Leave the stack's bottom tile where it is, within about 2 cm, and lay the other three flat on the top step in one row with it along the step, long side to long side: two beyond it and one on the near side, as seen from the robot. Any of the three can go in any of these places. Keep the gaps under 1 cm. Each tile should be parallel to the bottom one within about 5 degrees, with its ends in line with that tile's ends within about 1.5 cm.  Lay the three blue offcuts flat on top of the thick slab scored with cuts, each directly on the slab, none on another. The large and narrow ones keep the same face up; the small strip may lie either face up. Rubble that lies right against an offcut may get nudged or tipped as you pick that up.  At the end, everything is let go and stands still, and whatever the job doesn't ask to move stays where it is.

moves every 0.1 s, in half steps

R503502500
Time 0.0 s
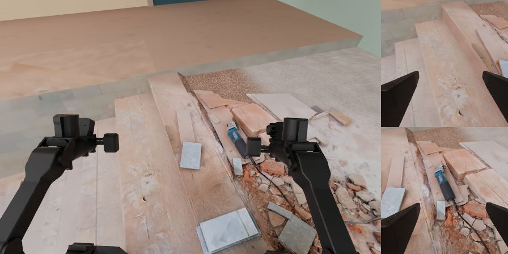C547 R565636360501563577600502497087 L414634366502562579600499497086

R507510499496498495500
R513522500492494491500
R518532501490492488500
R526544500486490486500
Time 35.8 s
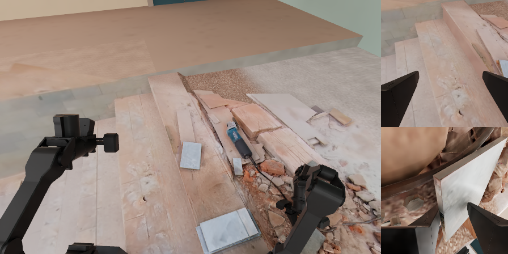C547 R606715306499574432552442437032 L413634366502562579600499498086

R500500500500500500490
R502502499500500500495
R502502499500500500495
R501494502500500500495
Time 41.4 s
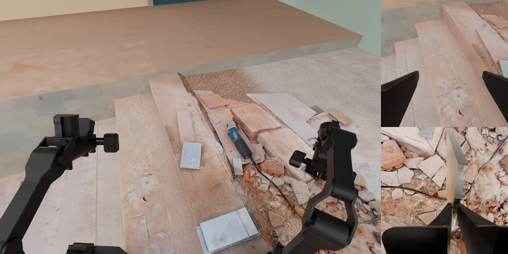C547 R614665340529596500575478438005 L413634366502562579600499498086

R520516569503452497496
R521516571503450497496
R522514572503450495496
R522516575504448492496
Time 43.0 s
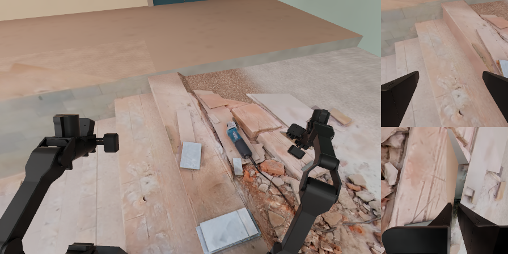C547 R630679397527581552557443559005 L413634366502562579600499498086

R510510557505456471496
R507510553503458472496
R507508551503462472496
R505508547503466472496
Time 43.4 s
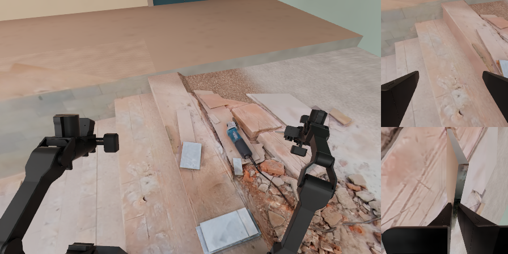C547 R631682407526575561526433570005 L413634366502562579600499498086

R505504542504470473496
R506504536504472476496
R504504533504474479496
R504502527502478480496
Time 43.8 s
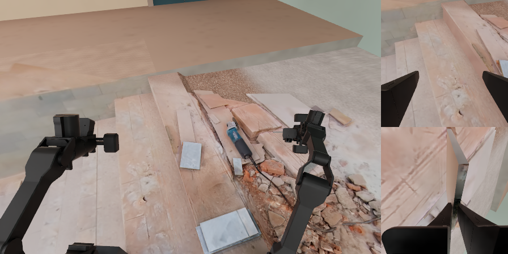C547 R632684414524569568502430571005 L413634366502562579600499498086

R502502524502482483496
R502500519503486487496
R498502514502490490496
R499498508501494494496
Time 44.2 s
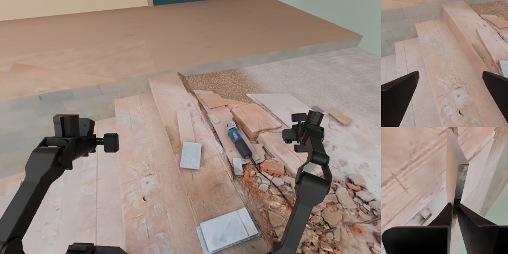C547 R633685417524567571490429570005 L413634366502562579600499498086

R500498503
hold
hold
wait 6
R500512500502502499508
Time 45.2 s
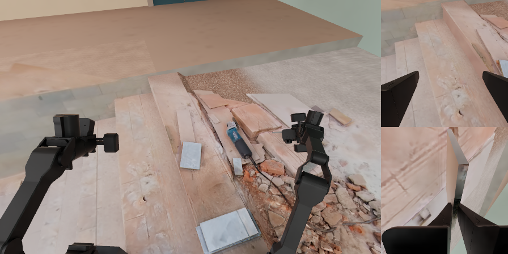C547 R632685418524566571489429570005 L413634366502562579600499498086

R497520500503504497500
R499534496
R496532495500504497500
R497530497499504496500
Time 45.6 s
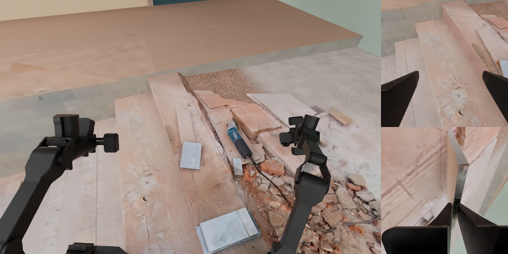C547 R632690417526565571489429569005 L413634366502562579600499498086

R496530498
R499518498500502497500
R500520490498500501500
R502528483494500502500
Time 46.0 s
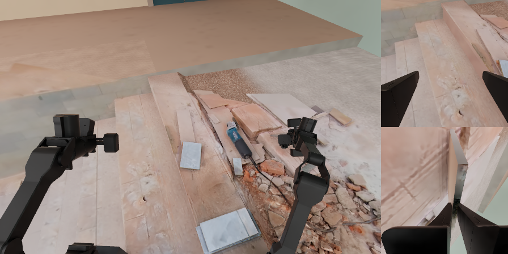C547 R632692417529564572488428569005 L413634366502562579600499498086

R500524484494498502500
R502528486493498503500
R502536483490498503500
R502532486490498503500
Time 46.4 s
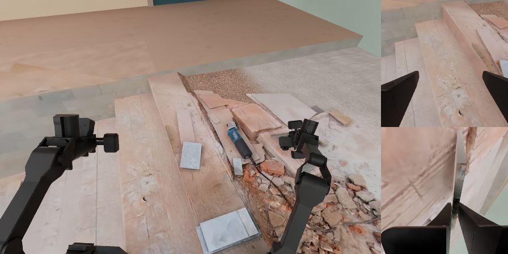C547 R632694414527566570488430570007 L413634366502562579600499498086

R500536487487498503500
R498540488483498504508
R500546487483498501500
R500548487484500500500
